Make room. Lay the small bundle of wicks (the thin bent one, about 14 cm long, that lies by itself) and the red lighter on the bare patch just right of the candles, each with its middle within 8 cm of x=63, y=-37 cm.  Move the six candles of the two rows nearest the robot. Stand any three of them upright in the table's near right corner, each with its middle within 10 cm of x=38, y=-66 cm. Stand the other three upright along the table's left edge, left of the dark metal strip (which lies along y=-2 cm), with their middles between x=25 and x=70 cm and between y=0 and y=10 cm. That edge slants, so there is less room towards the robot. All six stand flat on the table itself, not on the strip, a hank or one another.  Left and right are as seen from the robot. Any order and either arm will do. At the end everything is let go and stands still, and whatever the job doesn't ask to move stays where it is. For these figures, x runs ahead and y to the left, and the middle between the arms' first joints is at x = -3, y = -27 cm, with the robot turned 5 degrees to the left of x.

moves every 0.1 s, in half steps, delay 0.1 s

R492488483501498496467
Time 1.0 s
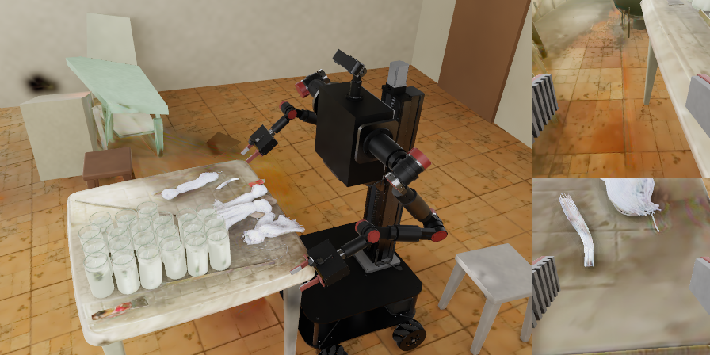C535 R476798721428564473465500594066e579782773 L525797524413536467465500593070e656784572

R481474469503496493467 L499496496
R475464461505492493476 L499496496
R472460455504492491488 L500496498
R479472472501496496495 L500496498
R488486490 L500496498
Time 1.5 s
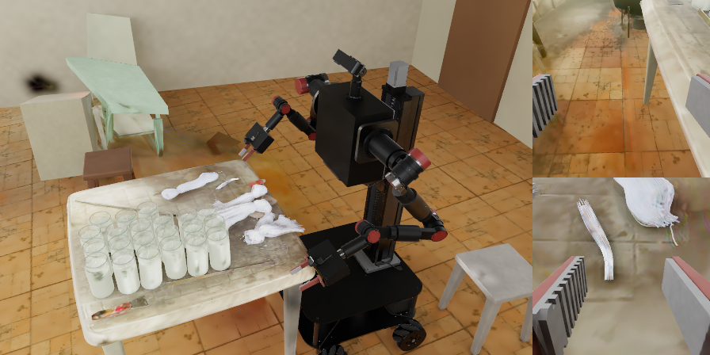C535 R472791712433569471460500592039e561790766 L525797524413536467465500594070e656784572

R496498499
R496498499
R496498499
R496498499
hold
R515524482504496491500e502506479
R555576443514482472500e504516436
R590602408520470461500e508518406
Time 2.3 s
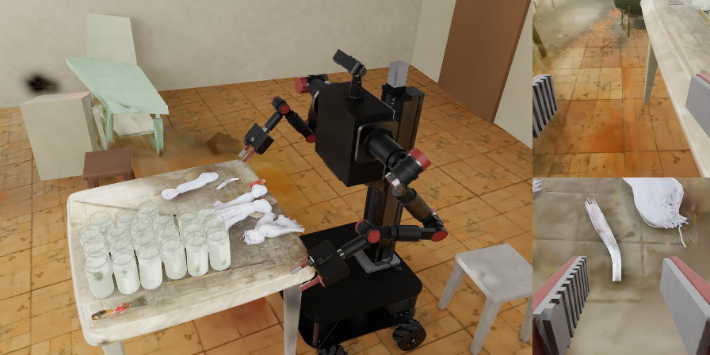C535 R477799708442576472455498589038e559792760 L525797524413536467465500593070e656784572

R580574419513474468500e507512421
R536526461505488487500e504504464
R507504492
hold
hold
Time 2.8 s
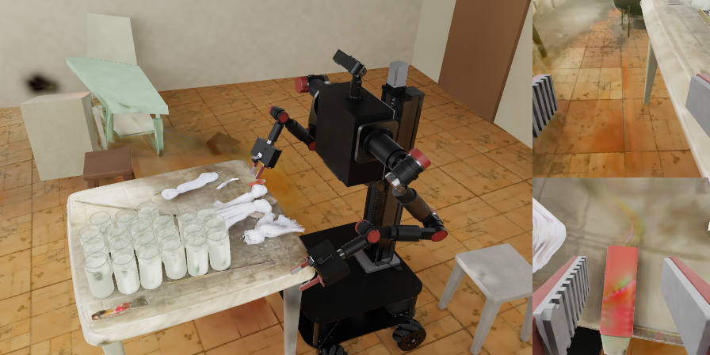C535 R487808697456585471444500583038e560794749 L525797524413536467465500593070e656784572

hold
R500502500
R502506500500502500500
R502508500500504500500
R502508500
R502506500500504500500
R502506500
R502508500498504500500
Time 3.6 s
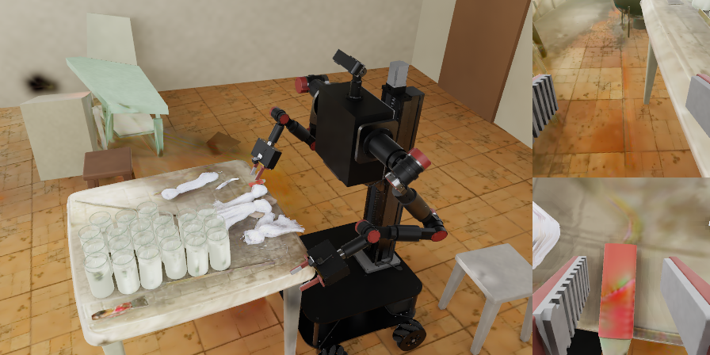C535 R487810697455585472447500585038e562794749 L525797524413536467465500593070e656784572

R502508502
R504508501500504500500
R504508499
R502508500500502500500
R502508500500504500500
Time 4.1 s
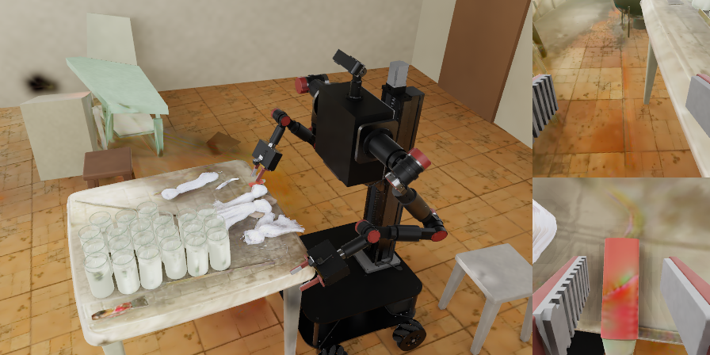C535 R488812697454585473449500586038e565793750 L525797524413536467465500593070e656784572

R502506500
R502506500
R500508500
R500508500
R500508500
